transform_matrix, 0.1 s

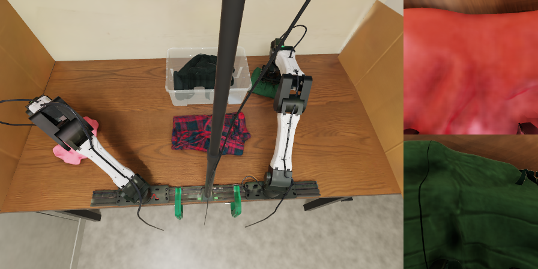R 539 -336 45, 23 -9 -97, -36 -93 0, 34. L 263 563 27, 1 -1 -100, 92 -40 1, 49. Camera -190 38 893, 46 -3 -89, -4 -100 1
right matrix: 0.903 -0.363 0.230 0.539 -0.352 -0.932 -0.086 -0.336 0.246 -0.003 -0.969 0.045; gripper: 0.034
left matrix: 0.399 0.917 0.008 0.263 0.917 -0.399 -0.014 0.563 -0.010 0.013 -1.000 0.027; gripper: 0.049

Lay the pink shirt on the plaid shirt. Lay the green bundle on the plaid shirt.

right matrix: 0.891 -0.324 0.317 0.544 -0.312 -0.946 -0.089 -0.338 0.329 -0.020 -0.944 0.106; gripper: 0.000
left matrix: 0.463 0.885 0.061 0.277 0.883 -0.466 0.063 0.582 0.084 0.025 -0.996 0.069; gripper: 0.005
